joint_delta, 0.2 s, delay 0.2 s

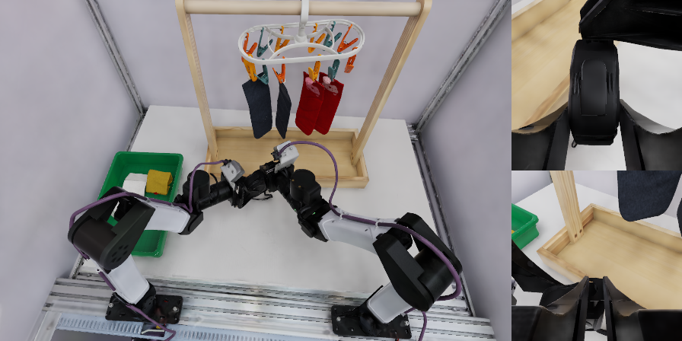R joints 40 94 44 44 6 3, 375 -7 193, 82 56 -10, 56 -83 -3, 14. L joints -28 100 34 55 27 3, 348 32 124, 55 -82 -16, -83 -56 3, 44. Camera -107 -13 889, 56 4 -83, 6 -100 -1

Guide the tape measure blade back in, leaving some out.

R501500502489504499486 L500500500500503501456
